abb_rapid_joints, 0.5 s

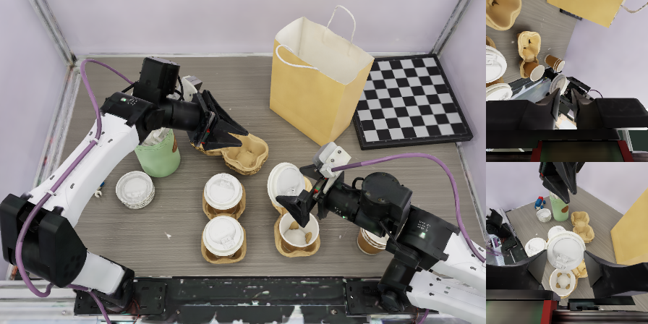R joints 54 37 34 -9 2 0, 172 -72 243, 59 78 -20, 80 -60 0, 77. L joints -23 83 75 -39 44 -69, 266 37 276, 18 -83 -52, 36 -44 82, 26. Camera -176 23 951, 49 0 -87, 0 -100 -1
T_ROB_R: MoveAbsJ [54.0,37.2,34.1,-8.8,1.8,0.1], vmax, fine, tool0;
T_ROB_R: g_MoveTo 76.9;
T_ROB_L: MoveAbsJ [-23.4,83.1,75.4,-38.6,43.7,-68.8], vmax, fine, tool0;
T_ROB_L: g_MoveTo 25.5;

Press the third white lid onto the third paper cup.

T_ROB_R: MoveAbsJ [56.9,48.9,47.1,-39.2,4.5,4.2], vmax, fine, tool0;
T_ROB_R: g_MoveTo 75.2;
T_ROB_L: MoveAbsJ [-25.5,74.1,74.8,-47.6,19.0,-55.1], vmax, fine, tool0;
T_ROB_L: g_MoveTo 26.1;
